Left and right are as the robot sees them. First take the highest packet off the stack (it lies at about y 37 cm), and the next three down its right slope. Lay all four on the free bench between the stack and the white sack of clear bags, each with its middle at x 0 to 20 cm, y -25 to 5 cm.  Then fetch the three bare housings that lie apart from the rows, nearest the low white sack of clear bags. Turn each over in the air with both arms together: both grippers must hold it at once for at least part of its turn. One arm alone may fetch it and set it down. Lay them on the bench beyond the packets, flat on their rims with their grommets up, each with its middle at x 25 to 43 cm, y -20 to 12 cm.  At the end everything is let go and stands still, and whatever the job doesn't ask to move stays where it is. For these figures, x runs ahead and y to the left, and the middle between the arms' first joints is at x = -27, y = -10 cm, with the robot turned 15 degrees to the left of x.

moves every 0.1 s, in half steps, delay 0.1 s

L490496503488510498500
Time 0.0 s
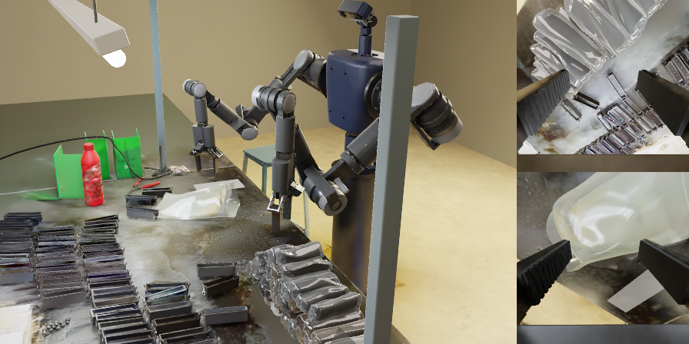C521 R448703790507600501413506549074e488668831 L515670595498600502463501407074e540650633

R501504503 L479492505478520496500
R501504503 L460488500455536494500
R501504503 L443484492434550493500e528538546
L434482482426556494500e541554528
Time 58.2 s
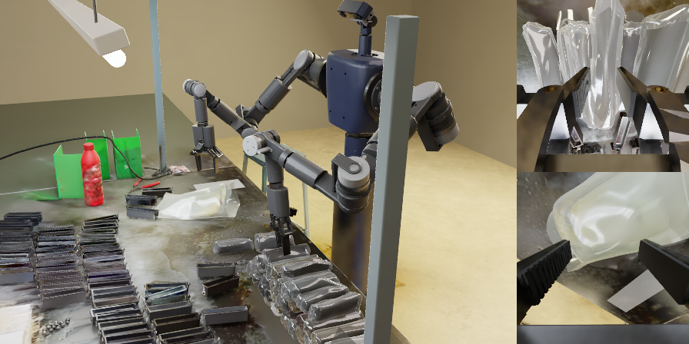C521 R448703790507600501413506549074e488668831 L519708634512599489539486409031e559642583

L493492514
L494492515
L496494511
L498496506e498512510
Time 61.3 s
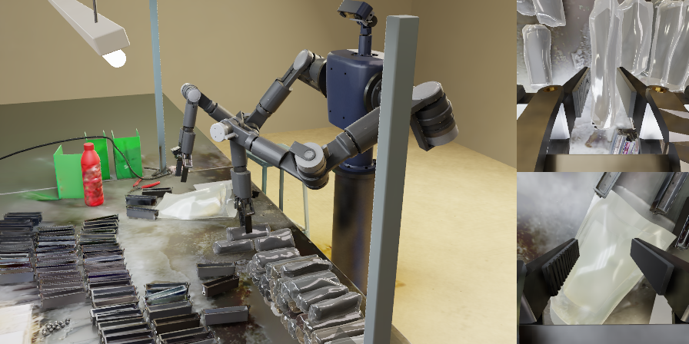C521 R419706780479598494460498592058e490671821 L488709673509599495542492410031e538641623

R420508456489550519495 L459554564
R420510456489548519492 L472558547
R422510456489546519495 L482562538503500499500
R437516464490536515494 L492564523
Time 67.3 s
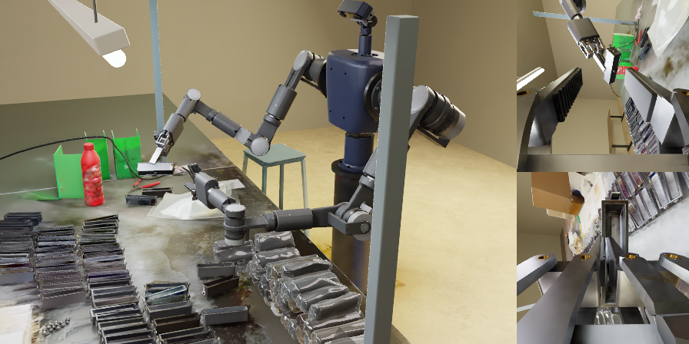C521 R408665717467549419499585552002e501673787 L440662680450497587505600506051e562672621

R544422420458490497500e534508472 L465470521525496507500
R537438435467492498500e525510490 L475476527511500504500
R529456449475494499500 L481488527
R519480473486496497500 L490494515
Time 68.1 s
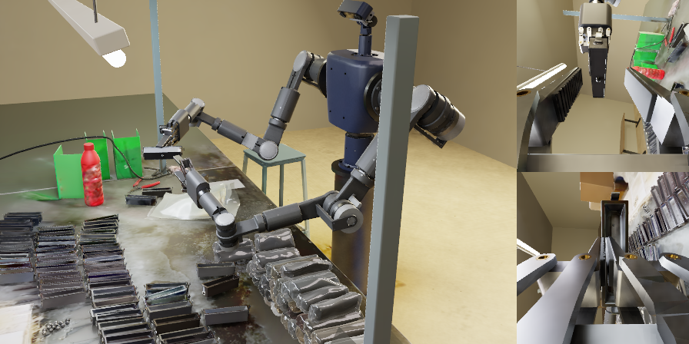C521 R418647700473521406497597522002e508674780 L434655685450481584499598522051e555668631

hold
L496494511
L492488523501500503500
L486484533
L481482540
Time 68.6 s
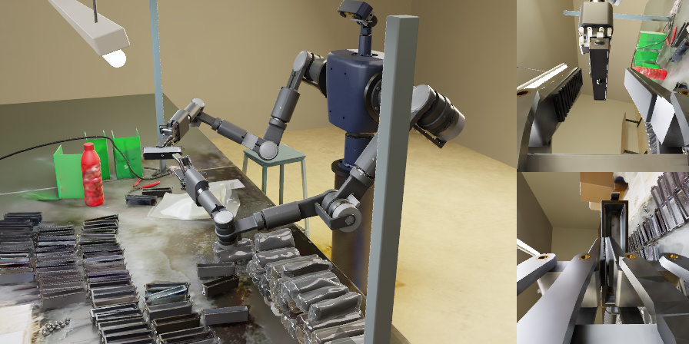C521 R418647700473521406497597522002e508674780 L432654688450480584498597522051e554667633

L480480542499500502500
L480484542
L483488534
L486490527e487484500
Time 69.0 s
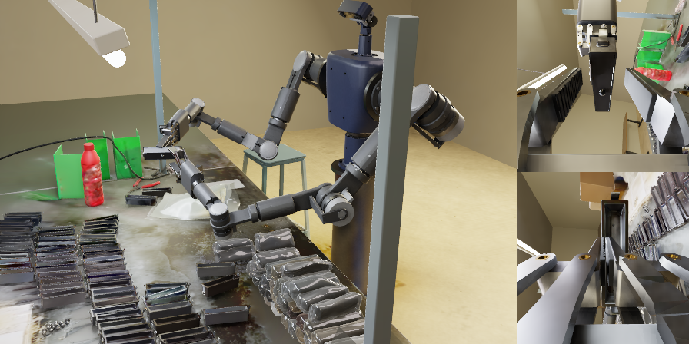C521 R418647700473521406497597522002e508674780 L428651696450480584497598522051e550664637

L493494514500500500495e494492493
L499500504498500499495
L500500500500500500492
L500500500500500500492
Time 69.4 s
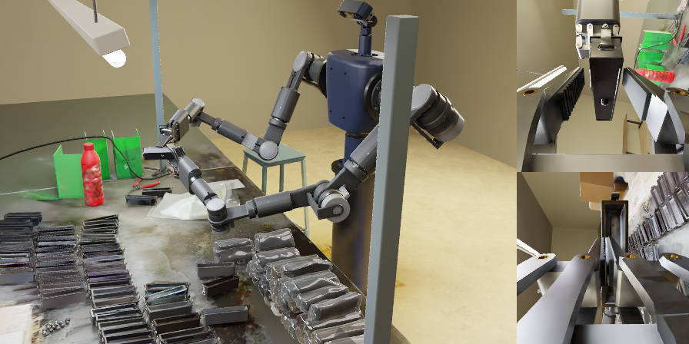C521 R418647700473521406497597522002e508674780 L426650699450480584497598522045e549662637

L500500500500500500492
L500500500500500500492
L500500500500500500492
L500500500500500500492
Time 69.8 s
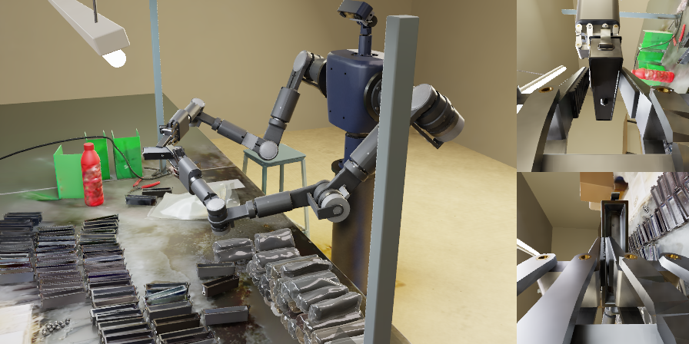C521 R418647700473521406497597522002e508674780 L426650699450480584497598522032e549662637

L500500500500500500492
L500500500500500500492
L500500500500500500495
L500500500500500500495
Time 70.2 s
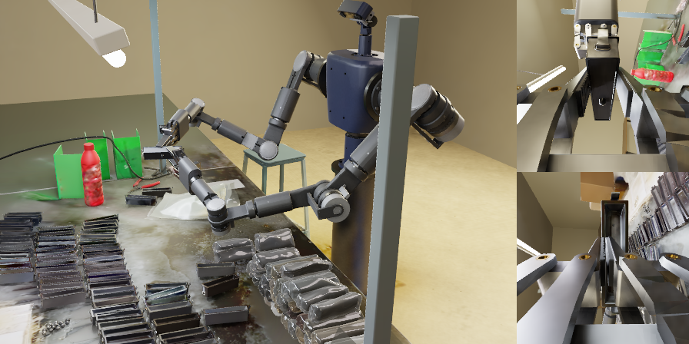C521 R418646700473520406497598522002e508674780 L426650699450480584497598522027e549662637

L500500500500500500506
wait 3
R500498500492500499500 L501500498492500499500
R501498503483500500500 L501498498484500498500
R500502504467500496500e537530516 L501494498467500498500
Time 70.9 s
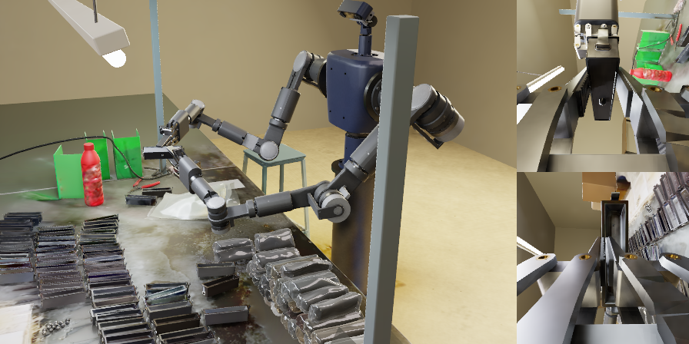C521 R418646700473517405497598518002e510675781 L426650699450483585498598518027e549662635

R500502504453500495500e548532514 L501494498453500495500
R499514508447500493500 L500490494443500498500
R501510509440500490500 L500486496437502498500
R500512506444500490500e532504482 L500482496441502497500e458408429
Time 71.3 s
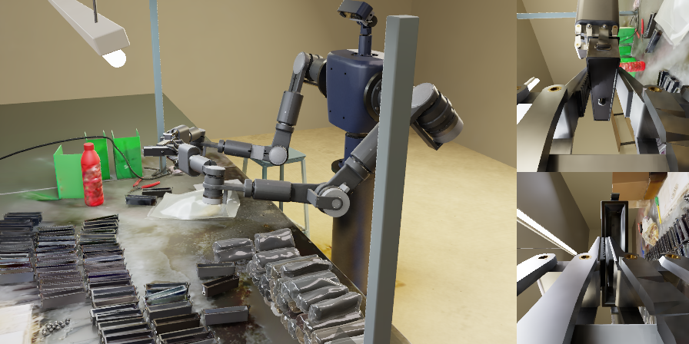C521 R418646701474482405500598481002e518680781 L426649700450516585502598482027e547657624

R499508504448500491500e514500490 L497480497445500499500e457404448
R502510501464498493500 L497486497460500500500
R501508498478498496500 L496484499476500502500
R498500499490500498500 L498492499489500500500
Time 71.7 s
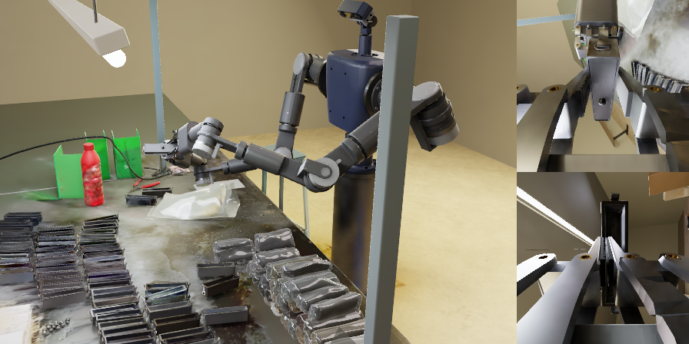C521 R418646702473453416503587450002e522680777 L427648700452546575504586450027e540641615

Re502504507 L498494499
R500500500498500499517e503506510
R503502499500500500517
R500500500500500500513
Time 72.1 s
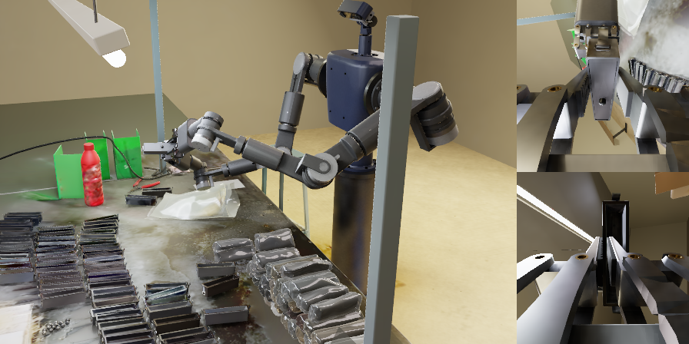C521 R417646702472450418504585447010e521679777 L426647699451548573504585447027e539639615

hold
hold
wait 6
R505510515
R510518529
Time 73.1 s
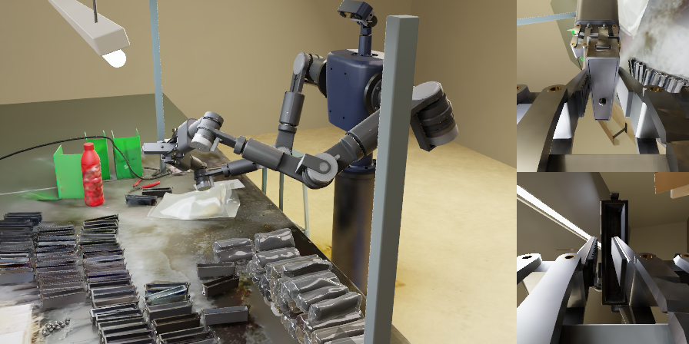C521 R418646703473450418504585447017e521680778 L426647699451548573504585447027e539639615

R508532548510500502500 L502510501496502500500
R502540563518502502500e507536573 L506522500491502501500
R488550579533502504505e496540603 L511550500480504501500
R483562586545502504505 L516576497470506502500e500506511
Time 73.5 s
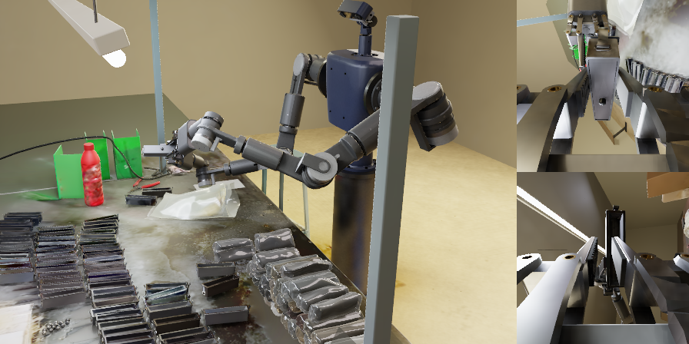C521 R419653713473458414503589455017e522684788 L427651699451551571503582443027e539639615

R471562596555504507506 L522600498461508501500e499506515
R464560598560502510500 L525614501457512501500
R460560602562504510506 L528622500454512502500
R459558604563504508505 L528622500452510502500
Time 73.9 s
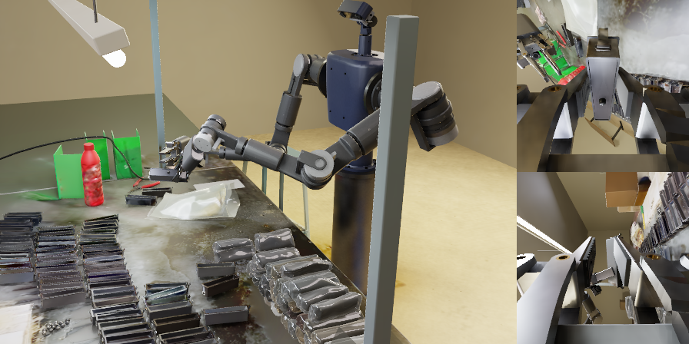C521 R413667732472494404499600494023e516688813 L431674697455570555498561421027e539639617

R460558602563504508506 L528622500453512500500
R458554602562502510505 L527620502455512500500
R460554602562502510506 L528620500454512502500
R460552602561504508505e452454567 L529620502454512502500
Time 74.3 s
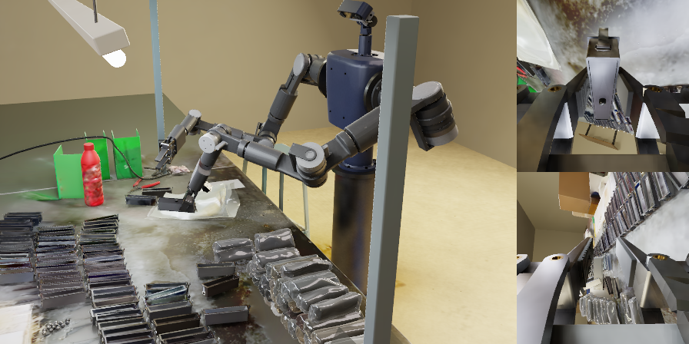C521 R404681753469537412494591540028e505682835 L436700695458585530491529405027e538640623

R460554602561504508506e455452554 L526614505463510501500
R457548599560502510505 L523610508470508500500
R459550600561502508506 L515598506481504499500
R461550599561502508505 L511586506492502499500
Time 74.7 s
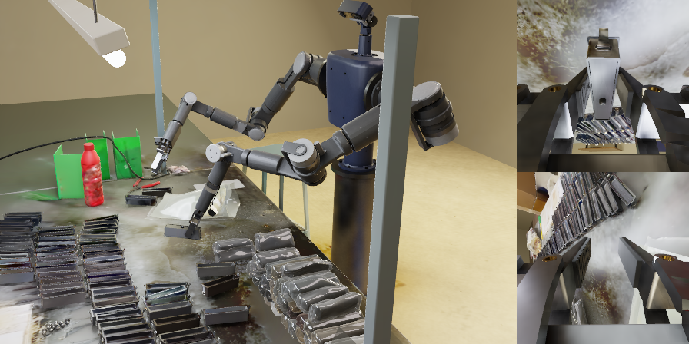C521 R396694775464571439492563577034e496672846 L440724694458590509485503401027e538643633

R461548594559502507506 L509568505
R462550591557502506500 L507556505
R466546569545502506500 L504536501
R470544546532500505500 L504522501
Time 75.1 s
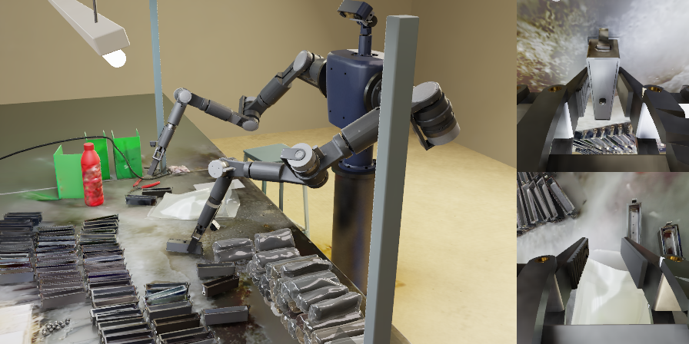C521 R388706795459588475492524597039e489664850 L441737695458590507484500401027e540647638

R476542523518500502500 L501510503e507512511
R482540504506500500500 Le505510508
R486534497 L503502503
R489528494
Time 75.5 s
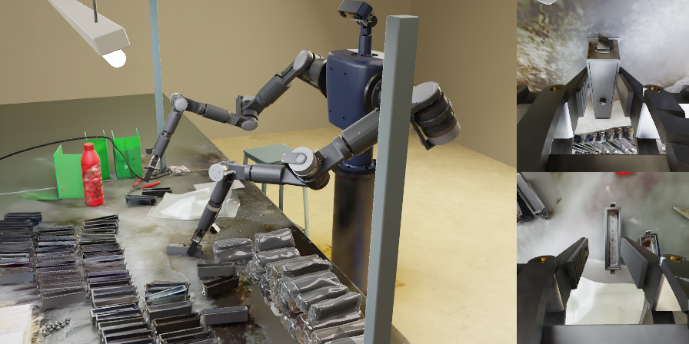C521 R383714801457589486492512599039e488663848 L441739695458590507484500401027e541649640

R495514496 L500502500500500500521
L500500500500500500521
L502500501500500500516
hold
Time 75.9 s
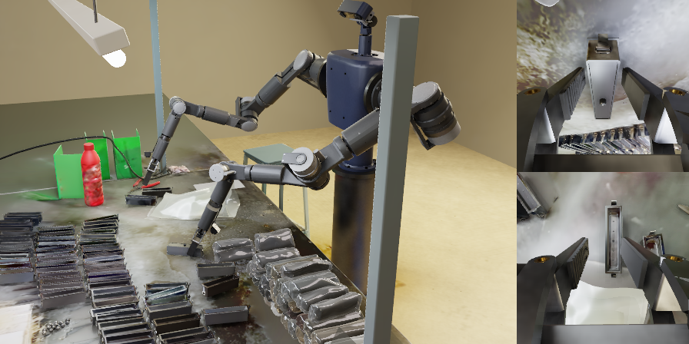C521 R382717800457589486492512599039e488664847 L441740695458590507483500401045e541649640

hold
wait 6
R494512498502500501495 L504484500
R491524497503500499495 L510470497
R488532493501500498490 L510450495
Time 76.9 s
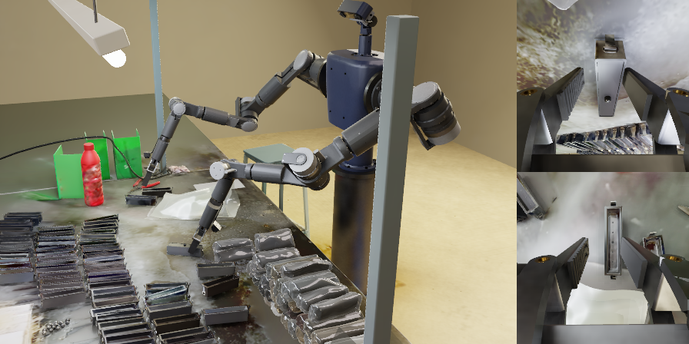C521 R381718800457589487492511599037e488664846 L442737696458590507484500401047e541649639

R483536494500500500490 L515436495
R485538494500500500490 L513426494
R486536493500502500492 L513422494
R486534493500502500495 L508432495
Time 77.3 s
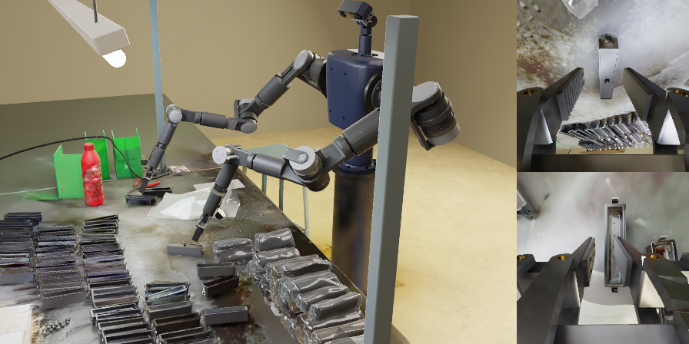C521 R377726799457589487492510599022e487664842 L446724696458591507484501401047e540647633

R488532493 L506444496
R491524495 L503468497
R493518495 L499490497
R497510497500500500495
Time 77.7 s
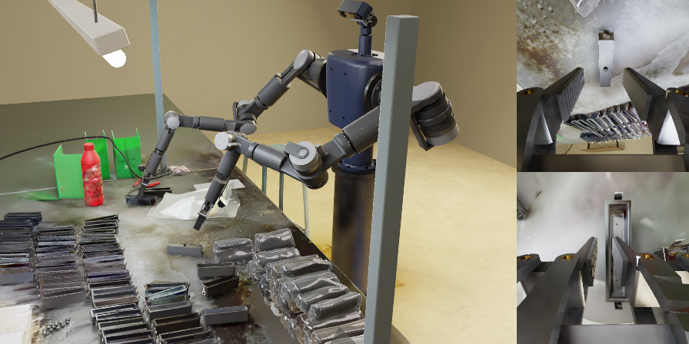C521 R374732798457589487492511599018e486665839 L448715695458590507483500401047e539644629

R500502500500500500495 Le504510508
R500500500500500500492 Le504510508
R500502500500500500493
R500500500500500500495
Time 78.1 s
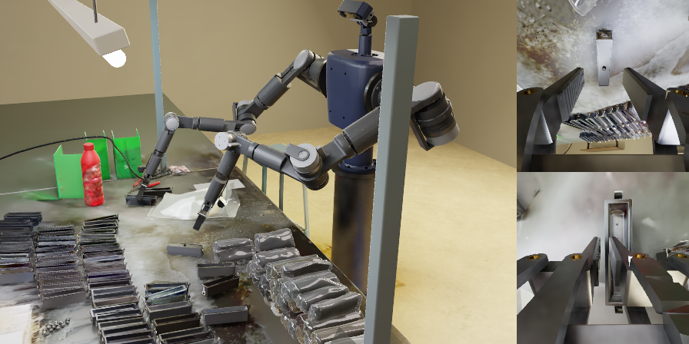C521 R374732798457589487492510599007e486665838 L448715694458590507483500401047e539644629

R500500500500500500496
hold
hold
R500500500500500500505
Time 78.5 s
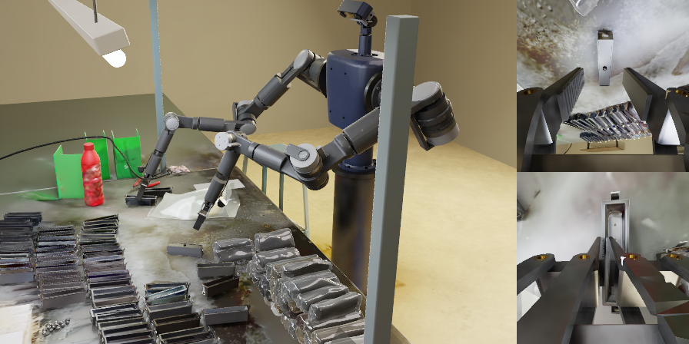C521 R374732798457589487492510599003e486665839 L448715695458590507483500401047e539645629

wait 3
R503476499 L497482497515498499500
R505452498 L495466492530498498500
R508430490498500499500 L489452477543494499500
R510416485496500499500 L487442472553492496500
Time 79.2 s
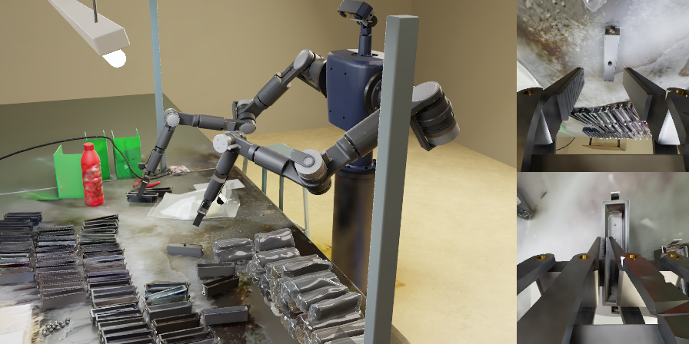C521 R376727797458590487492510599003e486664839 L447709695458588521484516403047e542647622

R515414465489498500500 L485436465557490496500
R520416446481498499500 L487436465559490496500
R530424426473498498500 L485434465561490497500
R535428411467498496500 L486436467562490495500
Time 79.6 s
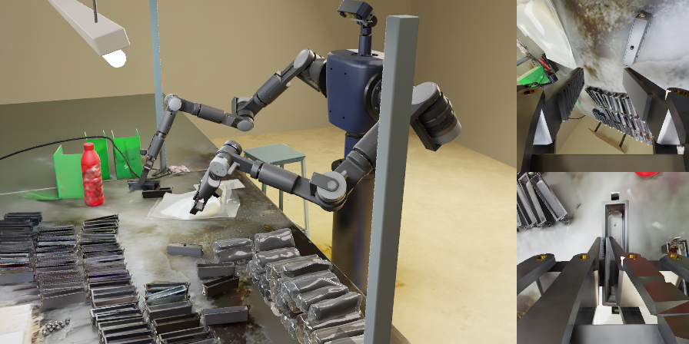C521 R380709787459588477491521597003e484662840 L445694692459572556488557419047e550654610

R539432406465498496500 L488434470562492495505
R540434402465498496500 L487436472562492495505
R541434400465498496500 L486434474562490495505e528534506
R540434402465498496500e513526454 L488436474562490495500e522532515
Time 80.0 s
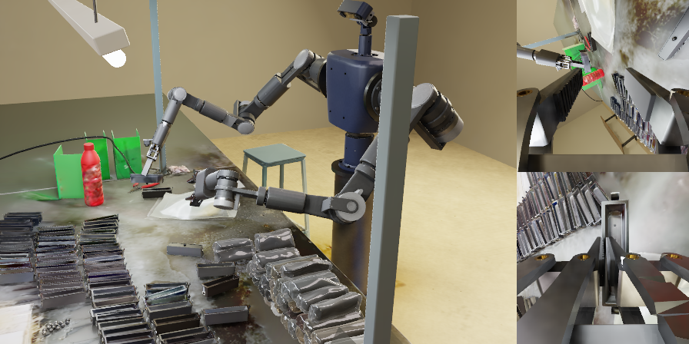C521 R389694767463581454491546588003e485664836 L442678687456540581493588453050e557662608

R541434400465498496500e515526448 L489436477562492495500
R542434398463498495500 L487432478562492495500
R543434401465496496500 L487438484557494496500
R543434401465498496500 L485442490552494498500
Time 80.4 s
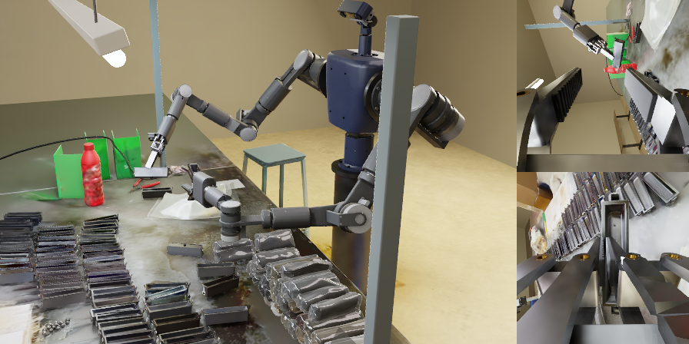C521 R398680746466567434492568573003e488669826 L439663681452502588497600496051e560668614

R541434400463498495500 L483456506537496499500
R544436399463496495500 L482468519524498498500
R546436400465498496500 L483480523513500499500
R546434400466498494500 L484490526
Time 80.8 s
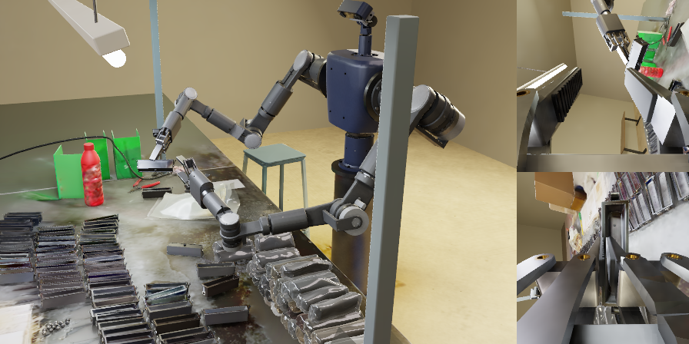C521 R407665725469548418493585552003e493674815 L436655682450481584499598521051e559670623

R544436403466496494500 L490494515
R541438406465496496500e542514420 L499496504
R535450423472498496500e538510431
R530458436478498496500
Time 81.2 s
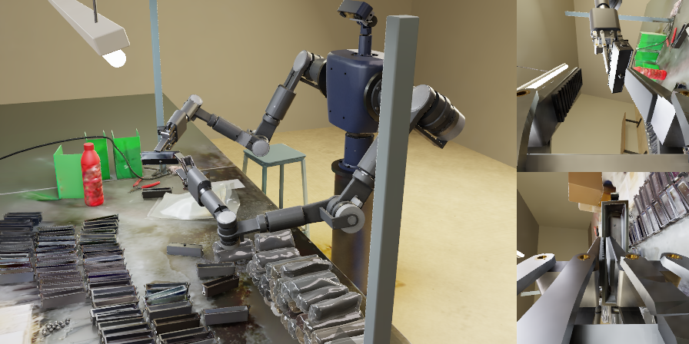C521 R415651705472528408495595530003e500677801 L435653685450480584498597522051e557669625

R517478466490498498500
R506494489
hold
hold
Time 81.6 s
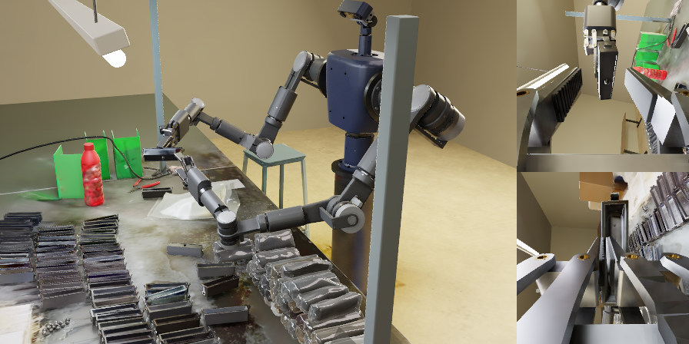C521 R418647699473521406496597523003e504678795 L435653685450480584498597522051e557669626

L493502512504498500500
L485502522510498502500
L481500535512500502500
L476496542510498502500
L476488542508498501500
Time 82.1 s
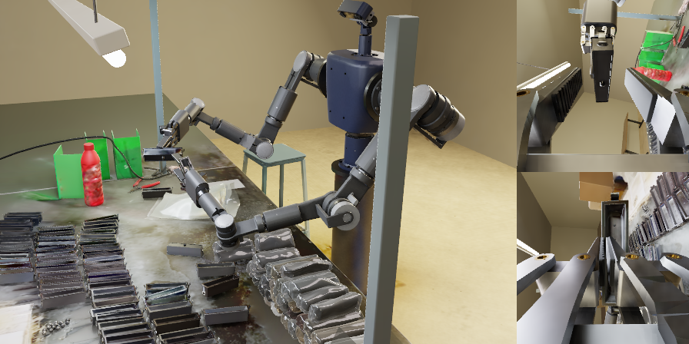C521 R418647699473521406496597523003e504678795 L431654690449475582497596528051e554667631

L478488541
L481488534
L484488526
L493494514500500500495
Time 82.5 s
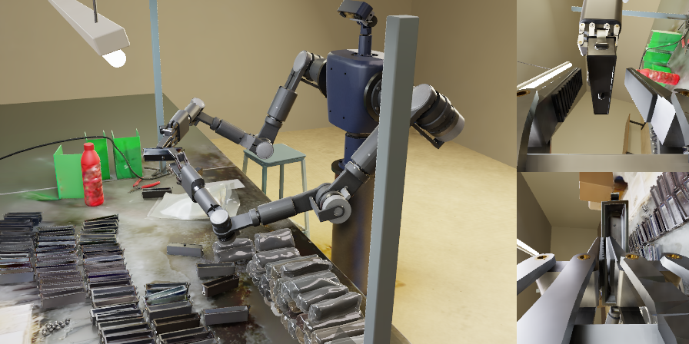C521 R418647699473521406496597523003e504678795 L427652697449472581497595531051e551664636

L498496506499502502495
L500500500500500500492e496494492
L498498499500500500492
L502504501500500500492
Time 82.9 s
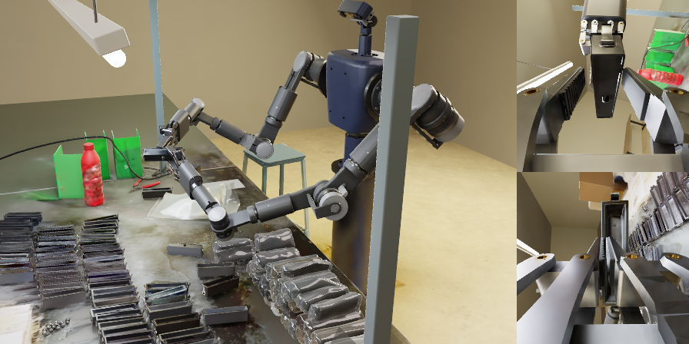C521 R418647699473521406496597523003e504678795 L426651698449471581496595531043e549662637

L498500499500500500492
L502498501500500500492
L500500500500500500492
L502500501500500500492
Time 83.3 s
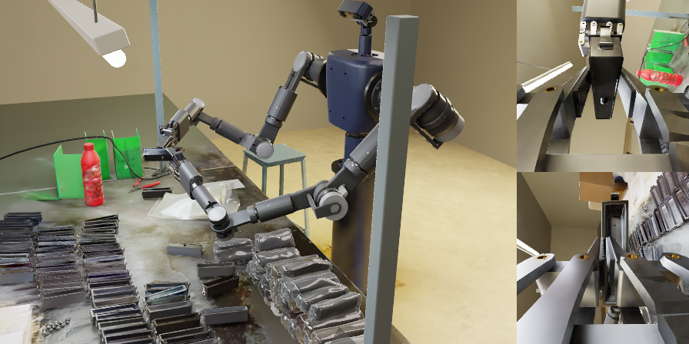C521 R418647699473521406496597523003e504678795 L426651699449472581496595531030e549662637

L498500499500500500492
L502502501500500500495
L500498500500500500495
L500500500500500500506
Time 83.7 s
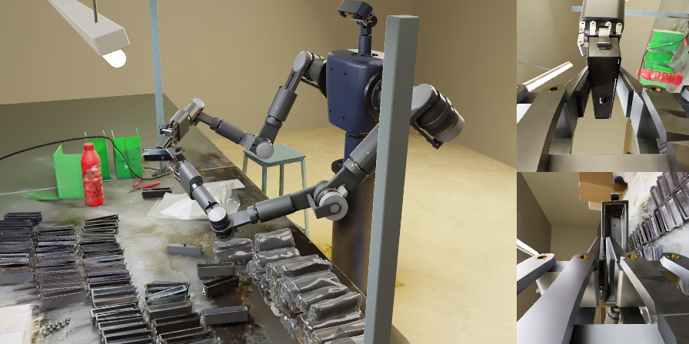C521 R418647699473521406496597523003e504678795 L426651699449472581496595531028e549662636

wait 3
R499500502490500498500 L500498500492500499500
R501500503482500498500 L500498500484500498500
R500504504468500495500 L501496498467500498500
R500502506453500493500 L501494496452500497500
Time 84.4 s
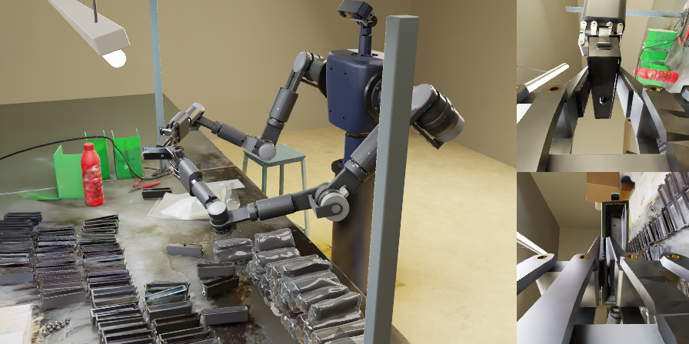C521 R418646700473511404497599512003e508680794 L426650699448480583497598522028e550662632

R502508507444500490500 L504490495441502497500
R502508507440500490500 L502488494437502498500
R500508504442500489500 L500484496441500499500
R499506504446500491500 L497480497445500499500e462406437
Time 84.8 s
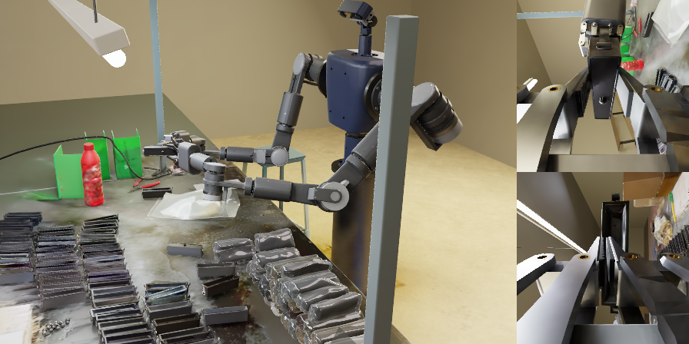C521 R418646702474472408500596471003e519683786 L426649699449518584502598480028e547654617

R498506499462500492500e506494485 L497484497461500501500e469424463
R500500500474498495500e497500501 L497488497474500501500
R503506497492498499500 L498494499489500500500
hold
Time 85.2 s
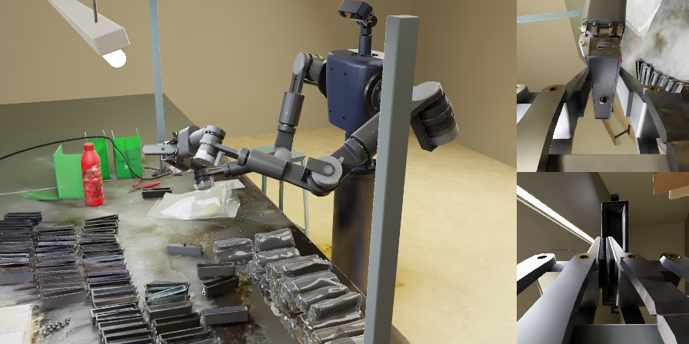C521 R418646702472451418504585448003e521681781 L426648699450540577504590456028e542642610

R501500498500500500517
R500500500500500500517
R500500500500500500513
hold
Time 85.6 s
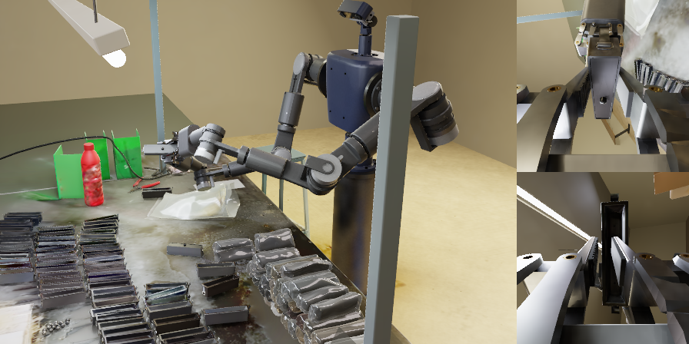C521 R418647702472450418504585447017e521681781 L426648699450540576503589455028e542641609

hold
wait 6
R506510517
R512518532
R508534554510500502500 L503510497494502500500
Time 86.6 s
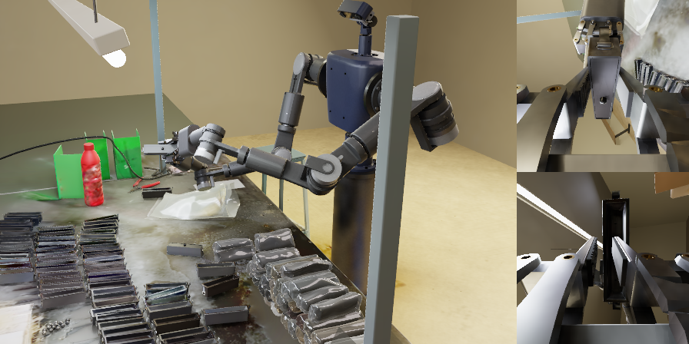C521 R419647704473450418504585447018e522682783 L426648699450540576503589455028e542641609

R505544572518500502500e507534579 L504522495489502500500
R496552592536502507505e495534611 L509548486478504501500e500502500
R490562601550500510505 L517576483468508501500e500500500
R479562614557500513506 L520598480459508502500
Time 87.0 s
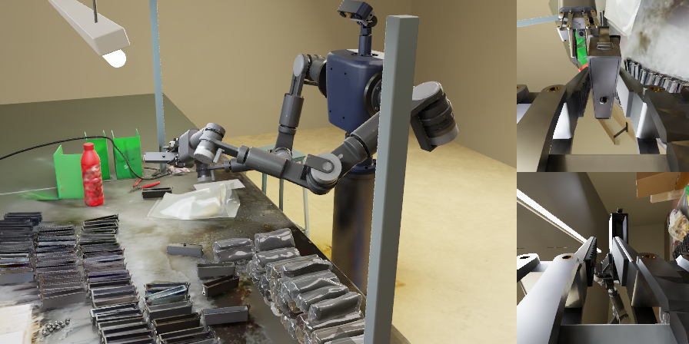C521 R419657719474466410502593464020e522688800 L428656696451549572502583444028e542640609

R476562617564502513500 L525616473452510502500
R475560621565502513506 L527618472451512501500
R476560621565500513500 L526618471449510500500
R474558623565500513506 L525620473448510502500
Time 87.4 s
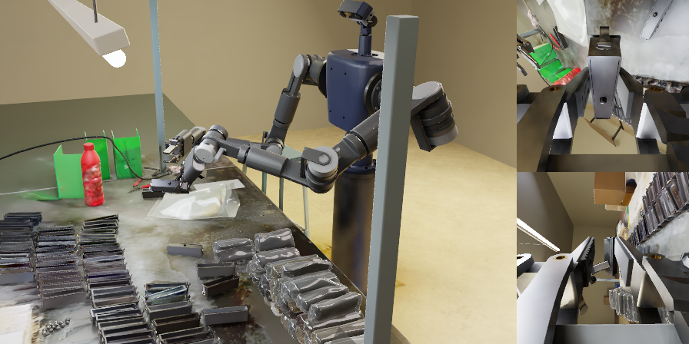C521 R415670743475507403494599509025e513687828 L432681690455572553496558419028e541638608

R472556622563500515500e459454604 L528618476450512503500e495510530
R472554622563500515506e463450589 L528618476451512501500e494516538
R473552620564502513500 L528620481451512499500
R473552618564500513506 L525616484457510501500
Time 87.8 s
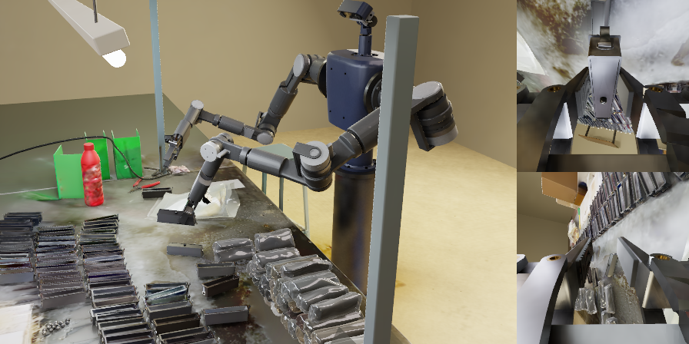C521 R410684769472549417485583554031e505677850 L437706683457587525488522403028e540639614

R475552619562500512500 L521606491468508501500
R475552621564500513505 L515598495479504499500
R475554619564500513500 L508586501490502498500
R477550615562500512506 L507568505e514536526
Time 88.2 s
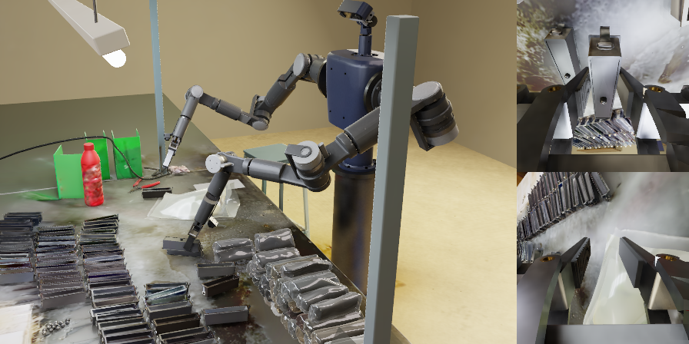C521 R404697794466579449479547586035e500667864 L440728679458590508484501401028e540643622

R477552613560500511505 L508556503e514532520
R478548590548498509505e495488509 L507540505
R480546565536498507500e497500497 L504522501
R481546534522500504500 L502510501
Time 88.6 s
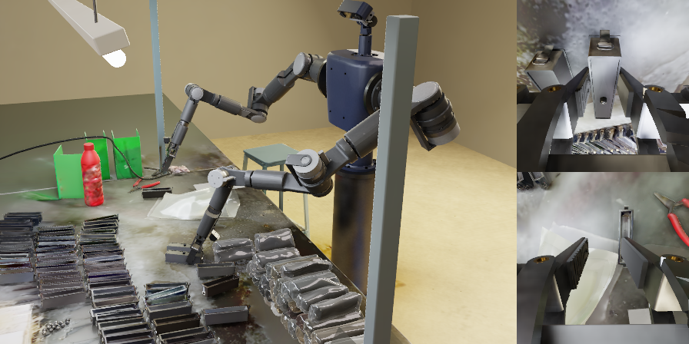C521 R399708816459590483477507597040e498661869 L442739680458591507484500401028e542648626

R484544509508500501500
R485534499
R491528497
R495516496 L500500500500500500521
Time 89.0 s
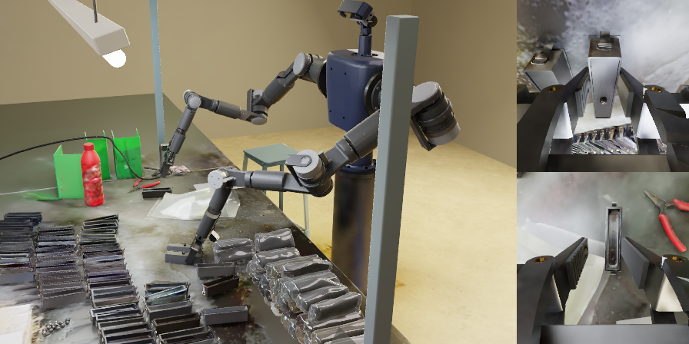C521 R395716819458590490477500597040e498663867 L441739680458591507484500401028e542648626

R501506498 L500500500500500500521
L500500500500500500516
hold
hold
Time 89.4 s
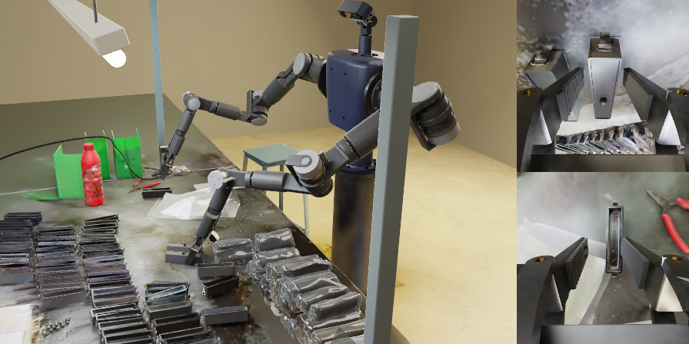C521 R395717819458590490477500597040e498663866 L442740680458591507484500401047e542648626

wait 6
R493510502501500498495 L504484500
R487522501501500496495 L509468499
R482530498501502496490 L510450495
R480536497500502496490 L515436493
